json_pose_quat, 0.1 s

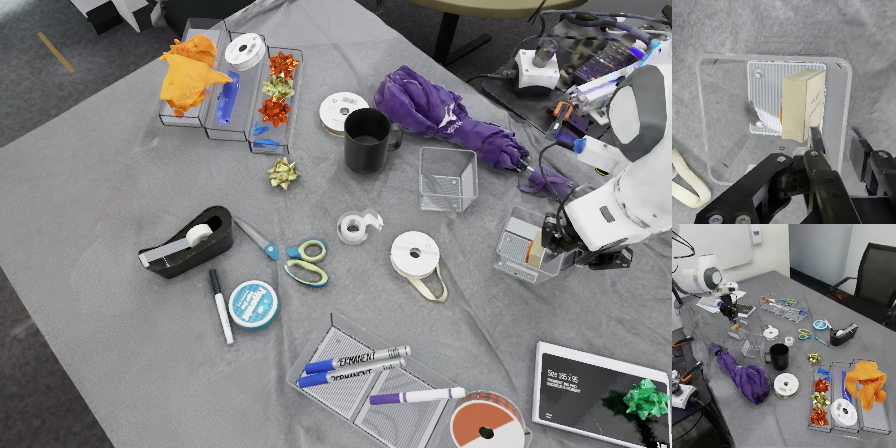R 434 64 69, 5 -11 -99, -38 92 -12, 25. Camera 902 52 777, -31 -34 -89, -74 67 0
{"arm": {"position": [0.434, 0.064, 0.069], "rotation": [0.012, -0.193, 0.979, -0.058], "gripper": 0.025}}

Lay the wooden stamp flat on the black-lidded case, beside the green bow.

{"arm": {"position": [0.426, 0.063, 0.093], "rotation": [0.011, -0.189, 0.980, -0.058], "gripper": 0.024}}
